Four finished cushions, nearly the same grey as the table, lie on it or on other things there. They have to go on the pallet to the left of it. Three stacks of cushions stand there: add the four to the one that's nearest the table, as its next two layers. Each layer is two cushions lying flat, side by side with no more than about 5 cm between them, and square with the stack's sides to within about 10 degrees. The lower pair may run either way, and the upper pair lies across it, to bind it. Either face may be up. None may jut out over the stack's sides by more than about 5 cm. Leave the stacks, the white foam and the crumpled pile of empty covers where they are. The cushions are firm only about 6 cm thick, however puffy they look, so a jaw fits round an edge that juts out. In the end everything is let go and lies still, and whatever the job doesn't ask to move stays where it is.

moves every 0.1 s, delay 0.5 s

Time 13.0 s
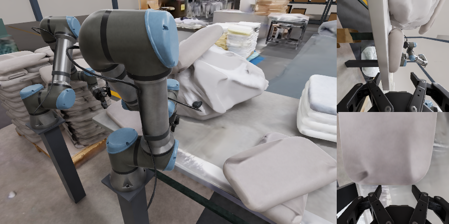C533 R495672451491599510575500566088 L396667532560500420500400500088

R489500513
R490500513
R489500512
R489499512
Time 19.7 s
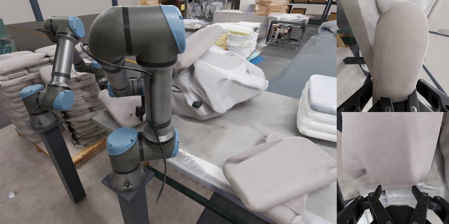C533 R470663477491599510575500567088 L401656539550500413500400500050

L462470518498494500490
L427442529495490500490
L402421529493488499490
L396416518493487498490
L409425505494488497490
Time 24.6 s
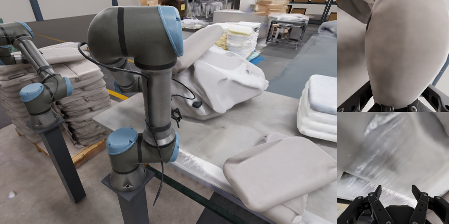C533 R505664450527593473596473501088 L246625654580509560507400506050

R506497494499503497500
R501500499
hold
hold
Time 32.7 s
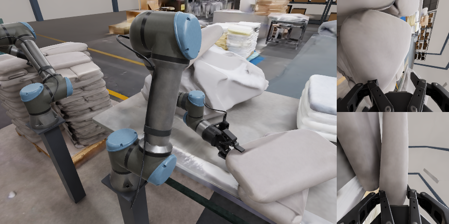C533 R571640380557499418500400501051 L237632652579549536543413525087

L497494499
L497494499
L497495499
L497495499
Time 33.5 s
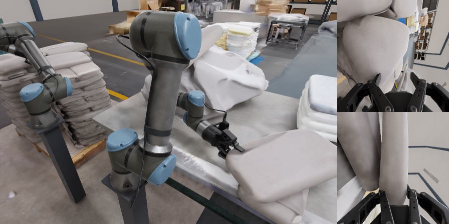C533 R571640380557499418500400501051 L235628651579549536543413525087

L498497499
L498497499
L498497500
L498497500
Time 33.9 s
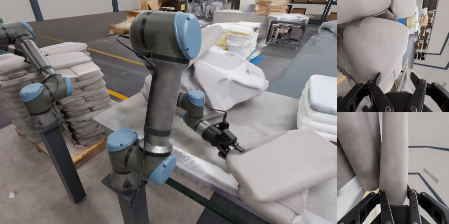C533 R571640380557499418500400501051 L235626651579549536543413525087

L498496500
L498497499
L498498499
L498497499
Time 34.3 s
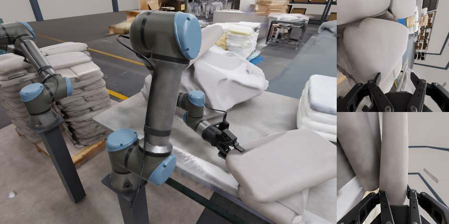C533 R571640380557499418500400501051 L235626650579549536543413525087

L498497500
L498498500
hold
hold
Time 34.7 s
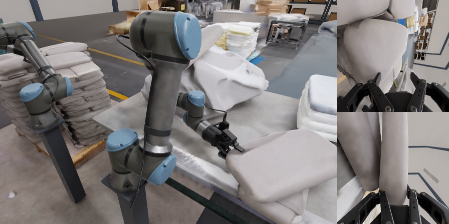C533 R571640380557499418500400501051 L234625650579549536543413525087

hold
R502493504501499500490
R505473515502495500490
R509444528503491500490
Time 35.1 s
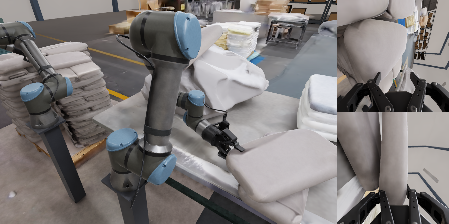C533 R571640380557499418500400501051 L234624650579549536543413525087

R509417537504487499490
R505399536504485498490
R498391528505484498490
R492392515504484498490
R487403502504485499490
R487424495503488499490
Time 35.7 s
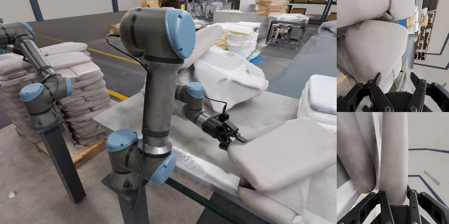C533 R573627386563501422500400499051 L234624650579550536543413525087

R490452493503492499490
R496479497501497499490
R499495499
hold
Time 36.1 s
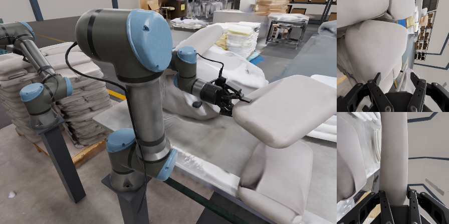C533 R572589395577503436499400493051 L234624650579550536543413525087

hold
hold
R500496507500498500490
R498486528500493501490
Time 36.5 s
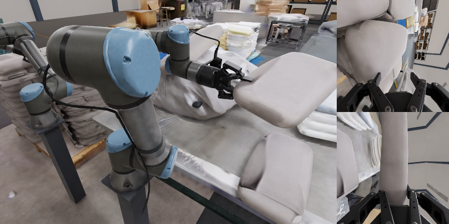C533 R569573393582504443498400491051 L234624650579550536543413525087

R494471557500485501490
R486456584500479501490
R475446600500474501490
R462439607499471502490
R450437604499469502490
R442436595499469501490
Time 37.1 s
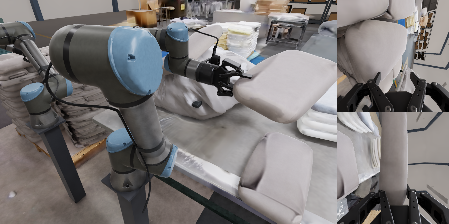C533 R569570399585504447500400491051 L234624650579550536543413525087

R439441580499471501490
R443449563498474501490
R453461545499480501490
R469475527499487500490
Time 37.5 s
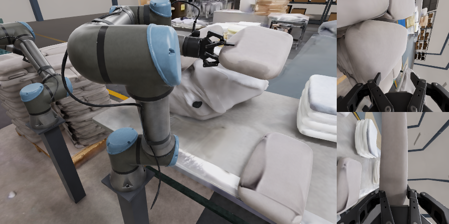C533 R559551434597506477504400493051 L234624650579550536543413525087

R486489512500494500490
R496497503
hold
hold
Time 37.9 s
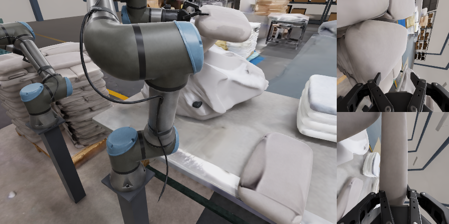C533 R538530462599507511508400496051 L234624650579550536543413525087

hold
R497501508500499499490
R487506530501494498490
R472513563501487496490
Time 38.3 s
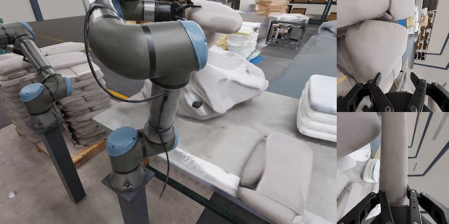C533 R532526467598507520508400497051 L234624650579550536543413525087

R454523594502480494490
R436534616501475493490
R418548630502470493490
R442535586501479496490
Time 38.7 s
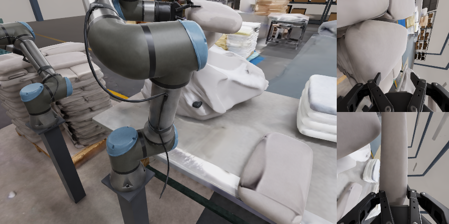C533 R531526469598506521507400497051 L234624650579550536543413525087

R431544586501477496490
R413558591500473496490
R421554581500476496490
R417561570499476498490
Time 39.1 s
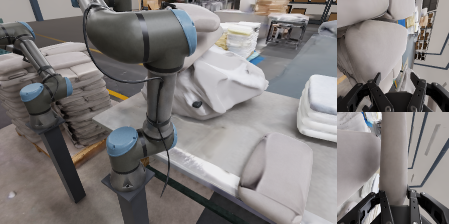C533 R514535502590499544501400496051 L234624650579550536543413525087

R404573567499473499490
R414566559499476499490
R417567545498477500490
R414574537497476500490
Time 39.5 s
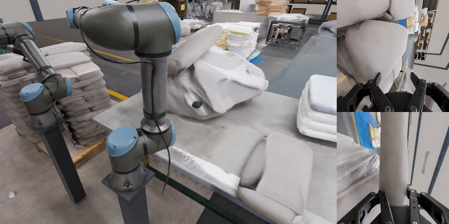C533 R485553536570494571497400495051 L234624650579550536543413525087

R423566531497479500490
R434559519497481501490
R439556513497483501490
R429566513496480501490
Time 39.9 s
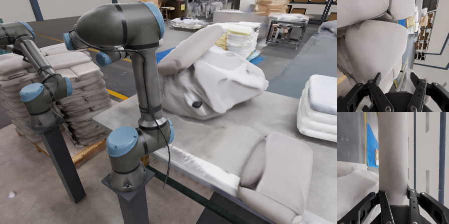C533 R456575558547494588497400494051 L234624650579550536543413525087

R457542505498488501490
R482519501499495501490
R496506500
R500502500
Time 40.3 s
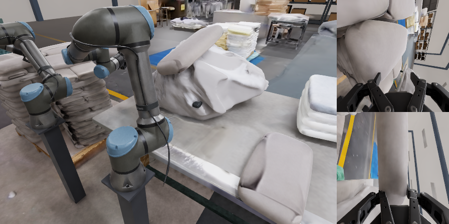C533 R429598568523497597499400498051 L234624650579550536543413525087

R499502500
hold
hold
hold
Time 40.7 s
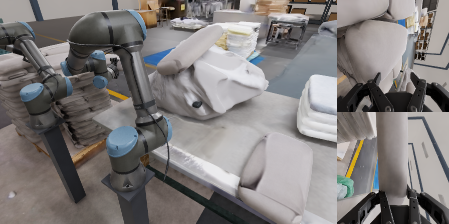C533 R414611570508500600500400500051 L234624650579550536543413525087

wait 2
L510496492500503500500
L533486472501509499500
L562473446504518497500
L582464429506523495500
L580464428507523493500
L559474447505516494500
L528488474503508497500
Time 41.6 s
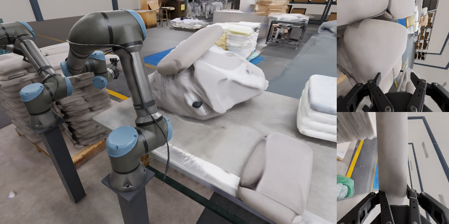C533 R414612570508500600500400500051 L236623648580549535543413524087

L508497494
hold
hold
hold
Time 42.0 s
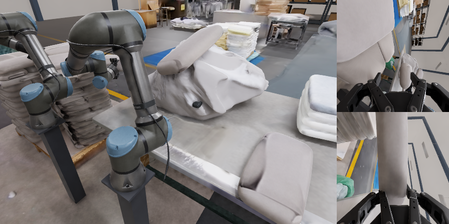C533 R414612570508500600500400500051 L262611625589542516542409507087

L515504498500503497500
L552512489499510490500
L597519474499520481500
L628520458498526474500
L630512447497526471500
L610506447496521473500
